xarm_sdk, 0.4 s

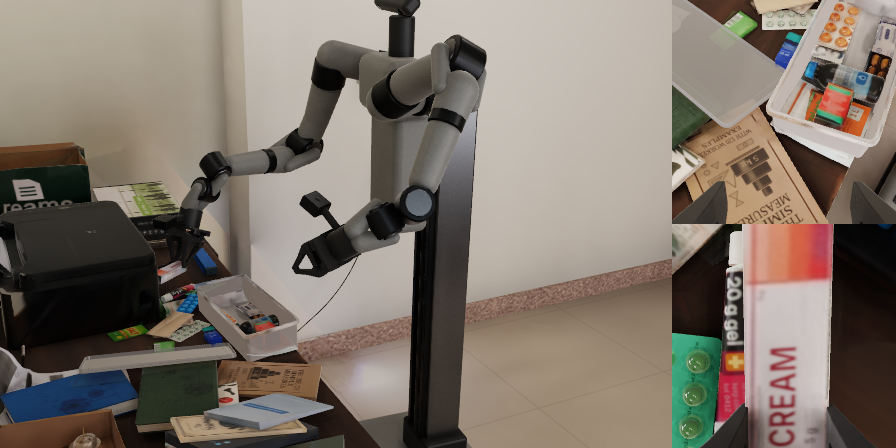R 556 -120 70, 32 26 -91, 65 -76 1, 29. L 388 400 250, 46 -67 -58, -82 -57 0, 49. Base. Camera 788 1720 832, -31 -89 -34, -94 33 0
right.set_servo_cartesian([556.1, -120.5, 70.4, 179.4, -24.6, 41.0])
right.set_gripper_position(274)
left.set_servo_cartesian([387.9, 400.4, 250.2, 179.6, -54.7, -54.8])
left.set_gripper_position(467)
base.move(0.0, 0.0, 0.0)

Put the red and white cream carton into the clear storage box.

right.set_servo_cartesian([535.3, -124.8, 114.8, 179.6, -24.1, 40.8])
right.set_gripper_position(234)
left.set_servo_cartesian([387.8, 400.3, 250.2, 179.5, -54.7, -54.8])
left.set_gripper_position(469)
base.move(0.0, -0.1, 0.0)
